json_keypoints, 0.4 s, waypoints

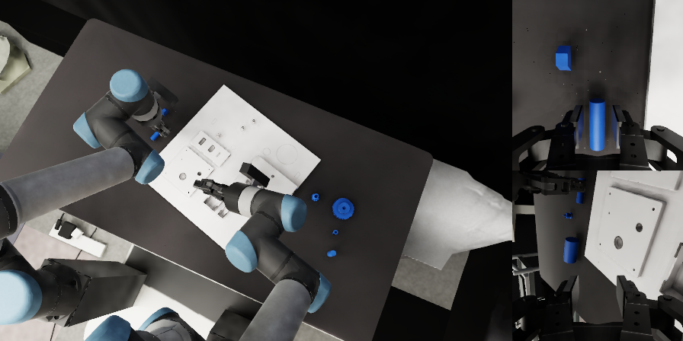R 407 -29 122, 0 82 -57, 0 -57 -82, 35. L 532 192 29, 0 0 -100, -29 -96 0, 27. Camera 269 -231 1130, 22 9 -97, 39 -92 0
{"right": {"points": [406.6, -127.0, 190.5, 406.6, -13.0, 144.0, 406.8, -44.3, 99.4]}, "left": {"points": [531.3, 191.7, 149.0, 524.9, 169.3, 29.0, 538.4, 213.8, 29.0]}}

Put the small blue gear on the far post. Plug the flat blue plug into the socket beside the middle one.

{"right": {"points": [406.9, -127.2, 190.8, 406.9, -13.3, 144.2, 407.1, -44.5, 99.7]}, "left": {"points": [531.6, 192.0, 174.3, 524.9, 168.0, 54.3, 539.4, 215.7, 54.3]}}
